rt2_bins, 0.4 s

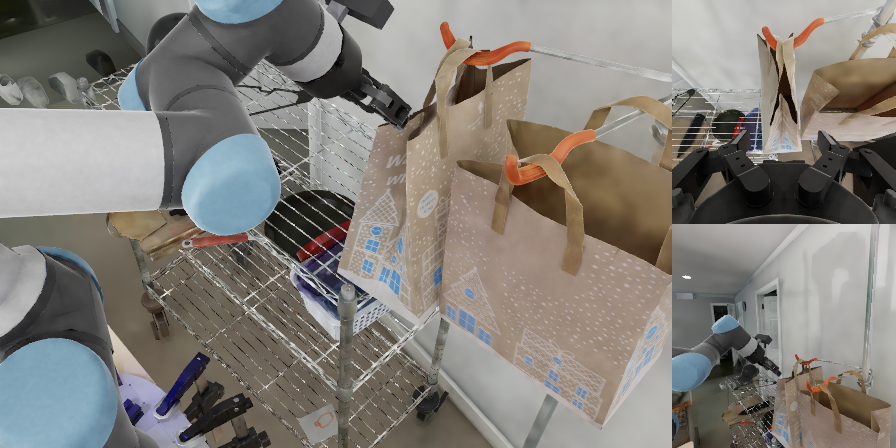R 469 40 323, 64 3 -77, 5 -100 1, 85. Camera -5 -420 785, 47 52 -71, 74 -67 0

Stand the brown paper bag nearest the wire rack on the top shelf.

0 153 129 113 129 104 128 0
